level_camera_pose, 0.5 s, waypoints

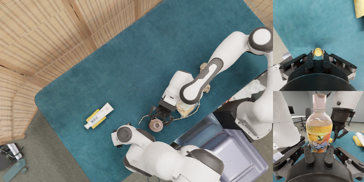R 100 1348 -21, -45 31 -84, -88 1 48, 52. L -22 1391 -75, 10 99 -6, -28 9 96, 28. Camera 1444, 0 99 12, 100 0 0
R525837245455531416412501548052 L495848231510599494472509596028

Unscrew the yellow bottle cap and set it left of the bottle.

R525837245455530416412501548012 L494853231509599494472508596000
